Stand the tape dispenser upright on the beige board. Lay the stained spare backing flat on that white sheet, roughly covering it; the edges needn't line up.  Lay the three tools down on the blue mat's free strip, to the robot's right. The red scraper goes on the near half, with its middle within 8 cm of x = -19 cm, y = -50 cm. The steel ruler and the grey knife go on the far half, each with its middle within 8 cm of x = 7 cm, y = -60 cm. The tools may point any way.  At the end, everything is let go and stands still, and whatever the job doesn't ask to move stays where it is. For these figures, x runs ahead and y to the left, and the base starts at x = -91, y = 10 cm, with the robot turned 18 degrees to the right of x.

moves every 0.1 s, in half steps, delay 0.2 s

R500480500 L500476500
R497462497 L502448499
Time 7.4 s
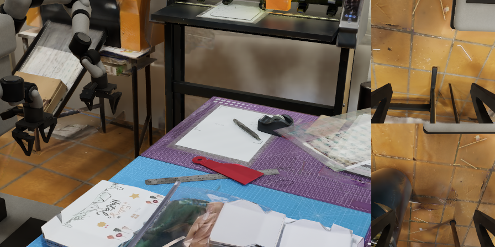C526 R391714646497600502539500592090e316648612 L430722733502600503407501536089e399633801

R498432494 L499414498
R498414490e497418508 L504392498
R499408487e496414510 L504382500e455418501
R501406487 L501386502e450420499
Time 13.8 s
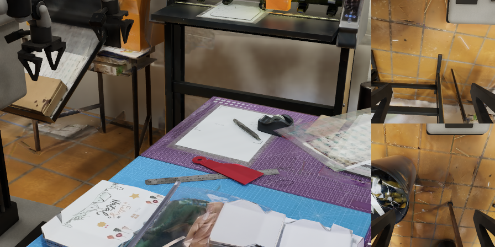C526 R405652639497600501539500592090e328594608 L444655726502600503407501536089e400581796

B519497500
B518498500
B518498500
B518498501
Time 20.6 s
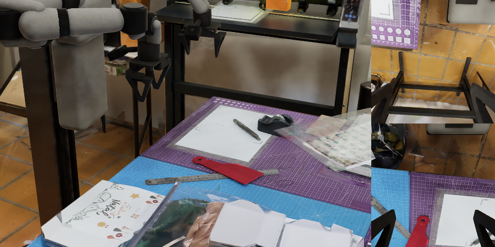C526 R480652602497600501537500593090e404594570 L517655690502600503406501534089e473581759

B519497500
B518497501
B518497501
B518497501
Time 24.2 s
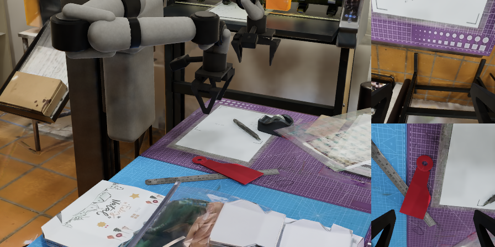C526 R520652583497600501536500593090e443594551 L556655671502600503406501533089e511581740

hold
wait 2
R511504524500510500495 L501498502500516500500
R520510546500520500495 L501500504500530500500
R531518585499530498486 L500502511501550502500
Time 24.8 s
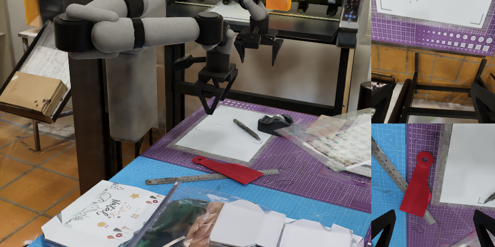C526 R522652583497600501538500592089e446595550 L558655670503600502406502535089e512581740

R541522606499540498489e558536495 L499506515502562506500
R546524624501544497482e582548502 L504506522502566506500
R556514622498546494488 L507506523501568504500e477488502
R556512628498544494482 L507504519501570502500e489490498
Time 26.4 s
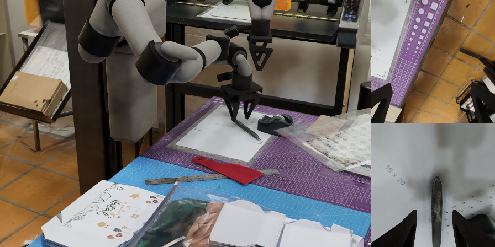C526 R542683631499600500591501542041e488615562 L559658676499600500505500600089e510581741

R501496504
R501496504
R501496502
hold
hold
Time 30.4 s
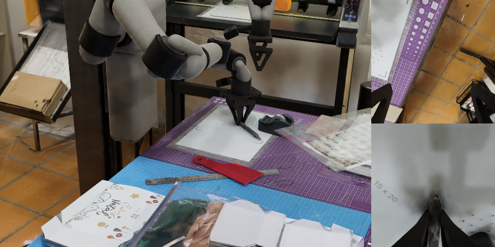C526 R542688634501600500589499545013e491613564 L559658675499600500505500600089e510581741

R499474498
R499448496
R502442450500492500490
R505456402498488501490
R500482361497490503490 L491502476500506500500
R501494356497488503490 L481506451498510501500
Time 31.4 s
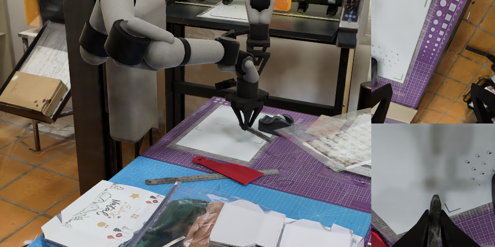C526 R543679603501600500579499561013e471601554 L556659664500600499512501599089e516583738

R503498362500486500490 L443520378501528502494
R500498361500486500490 L443520378501528502494
R501500363498484501490 L445522380503528501494
R502500364498484501490 L452520379502526499500
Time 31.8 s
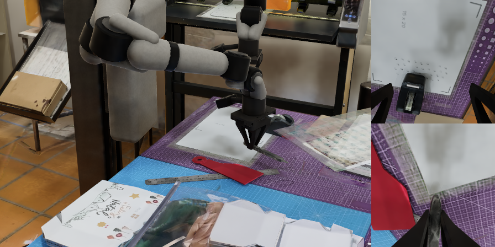C526 R544679576501600501571499571013e464599552 L545663640499600499530501595085e531589725

R501500369501484502490 L450520380502526499500
R505500378501482502490e536546495 L449518378502526499500
R506508388500484500490e549556498 L449518378501526502500e522522367
R503522396501484502490 L449518378501526502500e506514365
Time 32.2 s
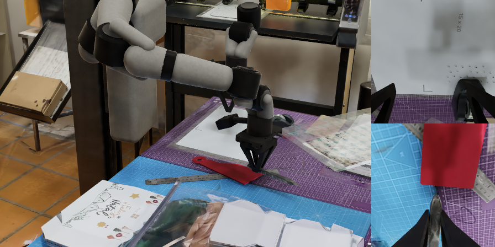C526 R545678547501600500562499579013e467603552 L535667615499600500547501588081e543598703

R499546442503490503490 L445516380500528500494
R505560492504496500490 L437518381500528500494
R508552516504496500490 L448534398502524499495
R504536509 L457550416503520501500e466520395
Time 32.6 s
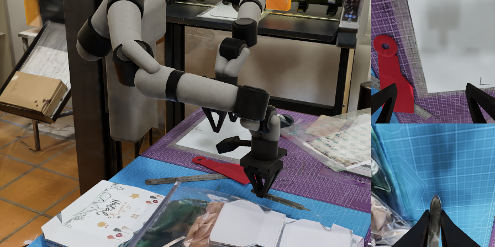C526 R544682527500600499556501583013e475613552 L527671590499600498560502580076e544603678

R505510502500500500516 L474554454503514501500e472512434
R505500502499498498516 L486556486502508499500
R503498501499498498514 L493530498
Re500488500 L502516506
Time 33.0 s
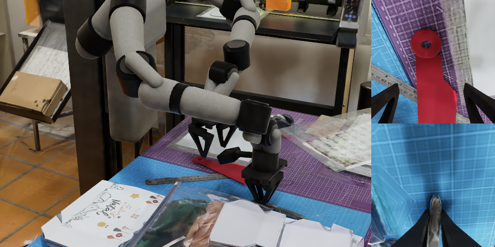C526 R545688529500600500555500584020e477618552 L520680575499600499569502573073e540608660

Re503486501
hold
R503496497
R500498496
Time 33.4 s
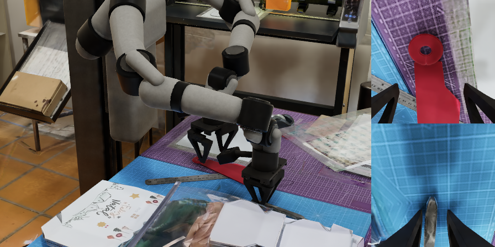C526 R545689530500600501553499585028e477618552 L520683576499600499569501573073e539609659

hold
hold
R502496499
hold
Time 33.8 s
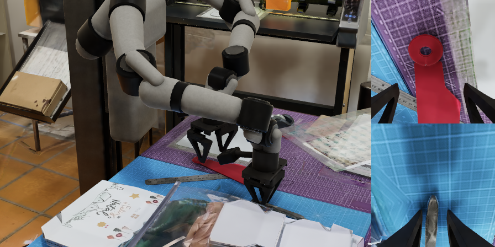C526 R546689529500600500554500584028e477618552 L520683576499600499569501572073e539609659

hold
hold
hold
L499500503
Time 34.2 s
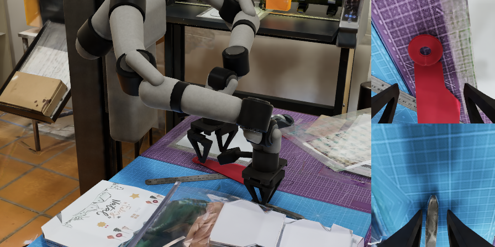C526 R546689529501600500554499584028e477618552 L520683576499600499569501572073e539610659

L496504506
L495506508502498499500
L493506509
L494502507
L496504506
L500508504
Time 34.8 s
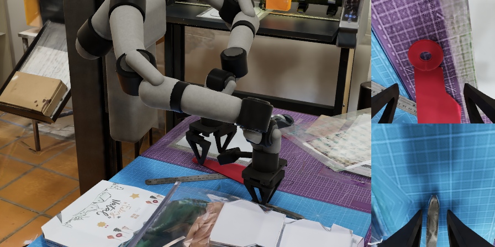C526 R545689529500600500554500584028e477618552 L519684576499600500570501572073e539610659

L501510504
L501508502
L500508500
L503510501
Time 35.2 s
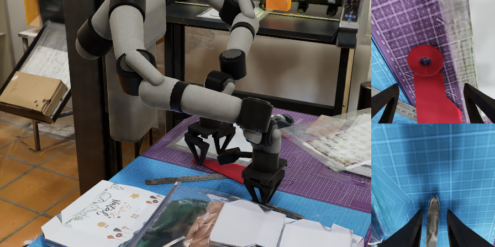C526 R545689529500600500554500584028e477618552 L518686577499600500570501572073e539611660

L503512501
L500508500
L500506500
L502508499
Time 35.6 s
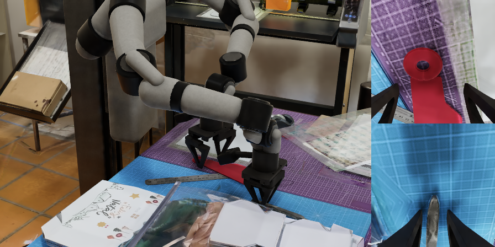C526 R545689529500600500554500584028e477618552 L518688577499600500570500572073e539612660

L500500500500500500500
L500500500
hold
hold
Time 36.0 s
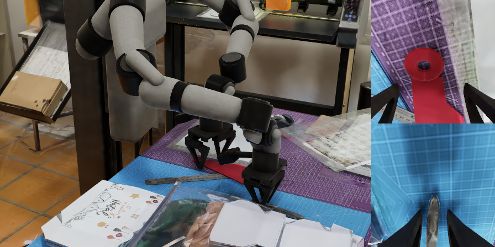C526 R545689529500600500554500584028e477618552 L518688577500600500570500572073e539612659

L501498502500498500460
L500496500500500500460
L499496503500500500460
L501498502500498500460
L500496500500500500460
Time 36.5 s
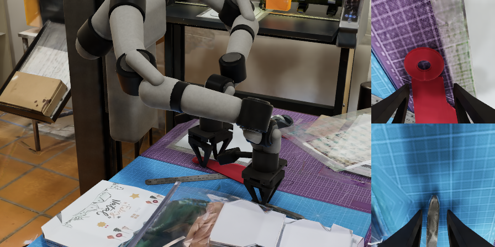C526 R545689529500600500554500584028e477618552 L518688577500600500570500572049e539612659

L498496501500500500460
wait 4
R500472500 L498474501
R500448500 L500450500
R504412499 L504448537
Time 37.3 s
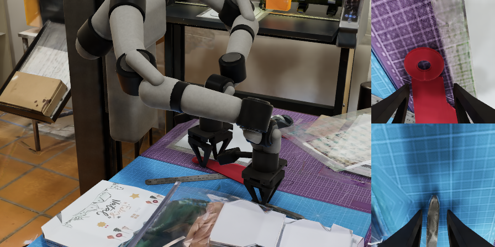C526 R545688529500600500554500584028e477616553 L518688577499600500570501571049e539611660

R503388492 L509452567
R475398518499482496505 L514474597
R450420547499464496505 L517492611
R419460574502450499510 L512500613
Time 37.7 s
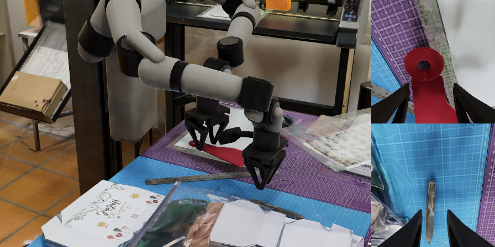C526 R545674531500600500552500585029e475607553 L517679585499600499571502570049e542605668

R406484579503446501508 L513496606
R399498582501442502511 L515494582
R396502581501444502507 L514496563
R406524573501452504508e424496493 L512496530
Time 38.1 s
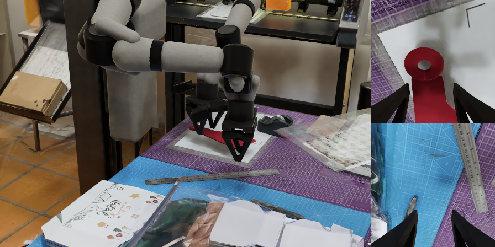C526 R531665546502600501518499598041e458600550 L517679607498600500570501571049e544600686

R412550562501460508505e442484499 L505496509
R446572538503478507500 L507494497
R470580516501492508500 L507494497
R491574504 L506496498
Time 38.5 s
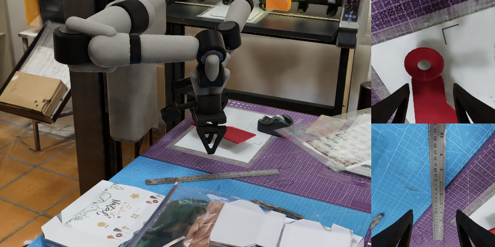C526 R515670559502600501486500599049e445601548 L518679613498600500570501571049e544598693

R502558510 L506496498
R506530504e502512499 L506496498
R504510505e501496502 L504498499
R510488503
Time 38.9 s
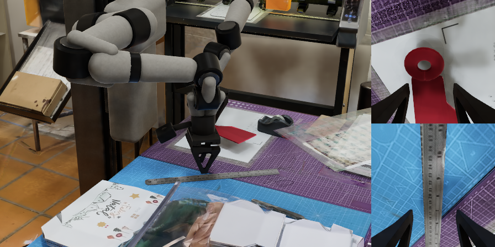C526 R512683560499600500484499599049e444607547 L518679613499600500570501571049e544597693

R513486499
R504494505
R504494505
R503496503
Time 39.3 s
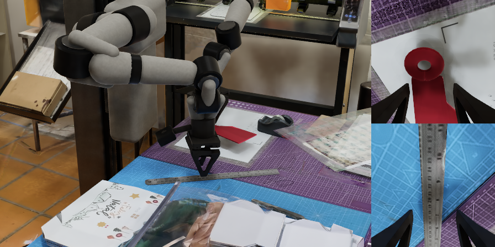C526 R512684560499600501484499599049e444606547 L518679613499600500570501571049e544597693

R503496501
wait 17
R499502498
R500504496499502498500
R500506494
R495510493
R495508498
R497508499
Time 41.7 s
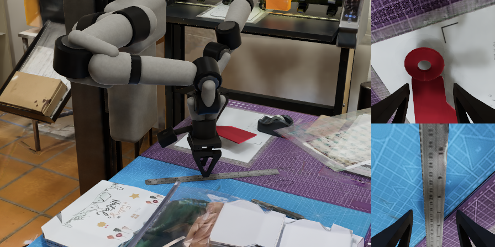C526 R514684559501600501485499599049e444606547 L518679613499600500570501571049e544597693

R497510499
R497512499e503494503
R498506501e503488503
R504500500
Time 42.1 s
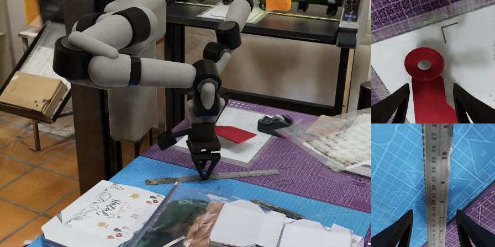C526 R513686559500600500485500599049e444607547 L518679613499600500570501571049e544597693

R510498494
R502508499
R497512499
R497508499
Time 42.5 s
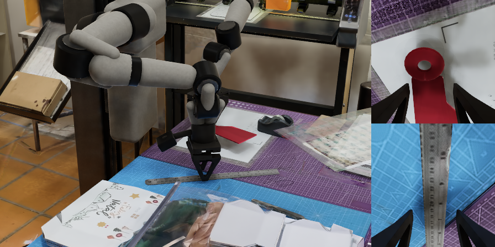C526 R513687559501600500485500599049e445606547 L518679613499600500570501571049e544597693

R498508501
R500510500
R498512501
R498512501e505492502
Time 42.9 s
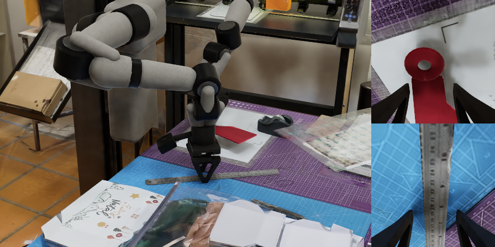C526 R513688559501600500485500599049e445607547 L518679613499600500570501571049e544597693

R500500500
R500500500
hold
hold
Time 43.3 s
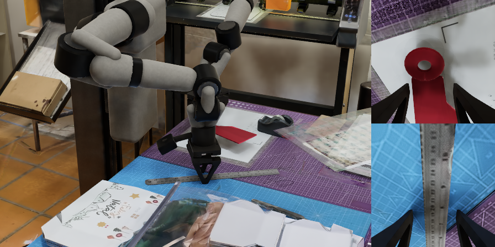C526 R513689559501600500484500599049e445606548 L518679613499600500570501571049e544597693

R498504501500500500460
R498506501500500500460
R497504503500500500465
R497504503501500502476
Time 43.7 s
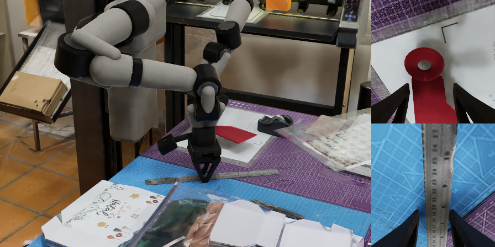C526 R514689559501600500485500599031e445606548 L518679613499600500570501571049e544597693

R497504503501500502476
R496504501500498500476
R496504501
R496504501
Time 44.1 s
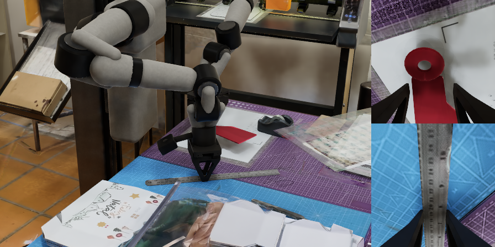C526 R514689559501600500485500599026e445606548 L518679613499600500570501571049e544597693

R497504499
R496504500
R496504500
R497504499
R497504499
R496504500
R496504500
R497480499
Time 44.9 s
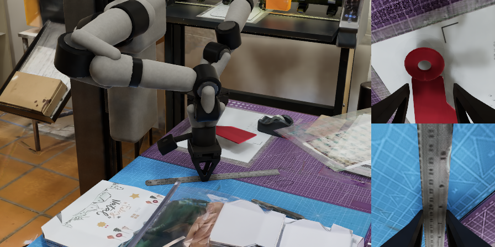C526 R514689559502600500484500599026e445605548 L518679613499600500570501571049e544597693

R498456501
R533444481498516501490
R567444457496530501490
R604466443497542499490
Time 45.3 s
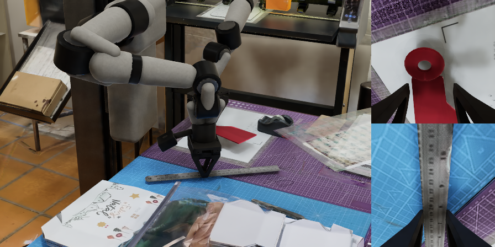C526 R514685560501600502487498599026e447605548 L518679613499600500570501571049e544597693

R619480452499544498490
R625484447497544497490 L487498484
R626482449499544496490 L476498464
R618490456499542496490 L456500442501504502490
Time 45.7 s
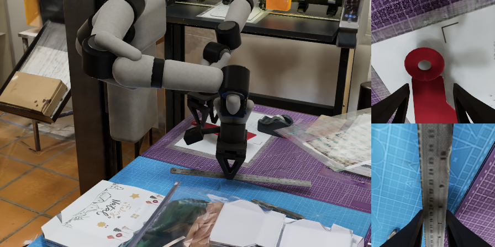C526 R528681549498600501514500599026e459607549 L518679613499600500570501571049e544597693

R606502463499538496490 L445502431
R565524486501520497490 L438500423503504501490
R528542500 L437498421
R504540505 L437498421501504502490
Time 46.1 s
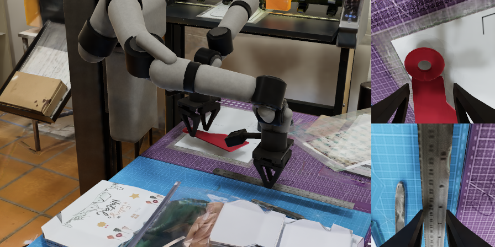C526 R552682538500600501546499589026e481609555 L511680602500600500571500571049e544601680

R496534501e503508501 L436498422501506502490
R501512502500500500516e503492503 L436500422
R504500505499500498516 L433498421501504502490
R505498502499500498514 L435500426
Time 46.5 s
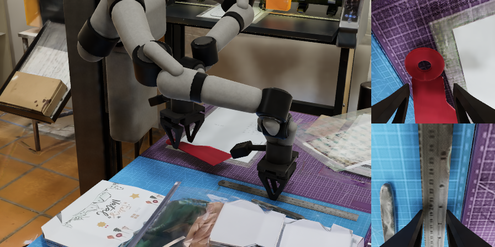C526 R554689538499600500546500589026e485614557 L500681586501600500573500569049e540605663

R499500496 L438504429501504502490e448498421
R498500494 L459520456e459498445
R497500493 L476534481
R498500494 L491536499
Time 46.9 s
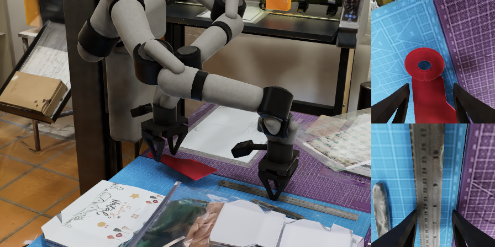C526 R555689539500600501546499589040e485613557 L489681570500600499573501568049e532608649

R496500495e503486503 L499526498
R497500497e503486503 L497510499501502502517
R499498496 L494502500501502502517
L498498501500502500515
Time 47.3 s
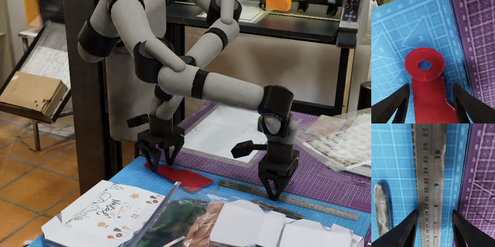C526 R555689539500600501546499589040e486612557 L488687569500600500573500568049e529610645

hold
hold
hold
hold
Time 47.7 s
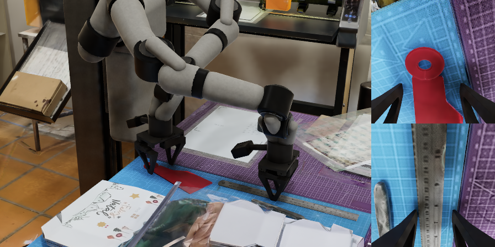C526 R555689539501600501546499589040e486612557 L487688569499600500574501568064e530610646

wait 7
L500472500
L501446502500498500500
L529434530502470499500
L564440559504440499500
L598458582504420499500
L605468590504412499500
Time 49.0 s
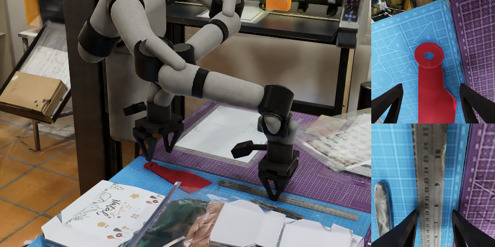C526 R555689539500600500546499589040e486611558 L488678572498600498566502575064e533606650

Re506486504 L604468591504412500500e531448602
Re507486506 L598466587503412501500e520450595
R499474498 L600466586501410497500
R501452502 L595466590502410499500
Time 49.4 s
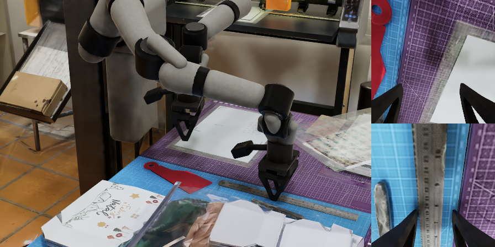C526 R555689539500600501546499589040e486610558 L507672589499600501512500599064e541598670

R506418504 L592468589500412500500
R510390503 L594466588500412500500
R514396531500500496504 L591470592500412506500
R519414568501500497504 L592472593499412509500
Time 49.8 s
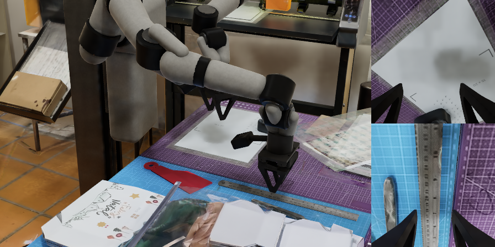C526 R554681539499600501546500589040e486604560 L526666606500600500451500587064e543594687

R529446603500500496508 L591478598497414514500
R536466621500498494507 L589480599495416519500
R532474633500496496509 L588484601490416523500
R527478627499498498506 L587488604489416526500
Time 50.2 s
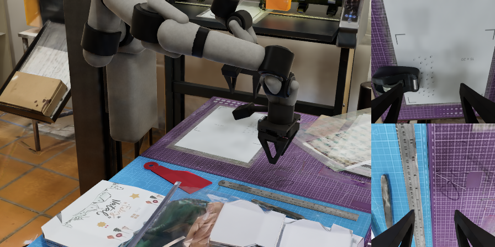C526 R555670549498600500549501587045e485593563 L542660620497600497414499551064e543595701

R529478630501498497508 L584492603490420530500e477508580
R529478637503498497506 L591490602490418530500
R525482636502498499509e518492514 L597484602487418527500
R524484634502496499506e525500514 L590484600487420528500
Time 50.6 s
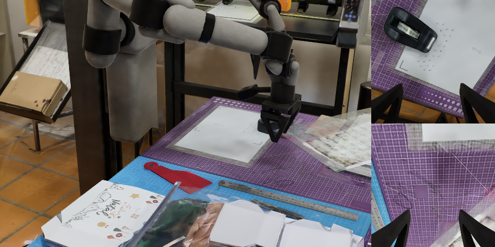C526 R560668576500600500549500587057e485586566 L563655640485597479402483491064e541602719

R523486637504496499508 L586496585481422533500e472472534
R521488638502498499506 L589498564472426532500e476462520
R517490633503496501508 L584504528457436534500
R515490629503496501505 L576508497446444533500
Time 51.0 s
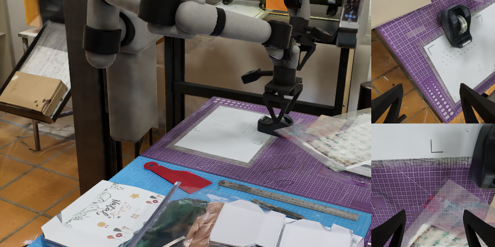C526 R565666600500600500550500586067e490586570 L582654657482589457427459445064e537601728

R509508591 L563524469436450535496
R503524559e524524508 L557538459433456537500
R499516530e512520498 L556538451428458536495
R495508515 L559536452428458536500
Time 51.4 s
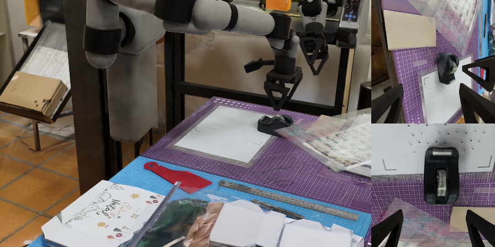C526 R569668620500600500549500587073e497587576 L598656656490562422463425445062e536605728

R498490511 L556544457435460531500
R500488511 L551554459441464529500e512586463
R500488511 L528558472462478519500
R500488511 L510554486482490509500
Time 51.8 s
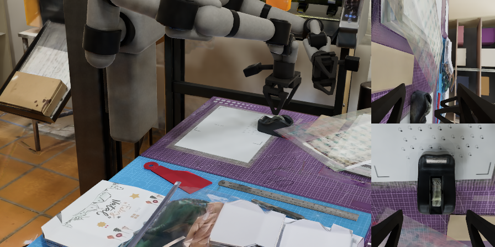C526 R568671621499600500549500587073e498590576 L610666647507520402494402479058e539621724

R498490507 L505524496492498501500
R500494504 L505500502
R499496503 L503490501
L501490502
